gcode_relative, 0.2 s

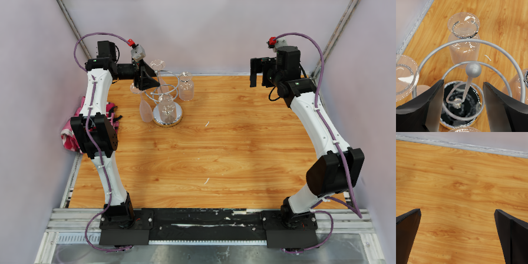R 463 -217 298, 87 14 -47, 15 -99 0, 93. L 485 198 267, 28 -92 -28, -95 -30 3, 46. Camera -177 13 968, 51 2 -86, 0 -100 -2

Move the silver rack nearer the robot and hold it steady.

T2 G91 G1 X1.2 Y-3.1 Z-0.6 A0.0 B-0.2 C-0.3 S44.9
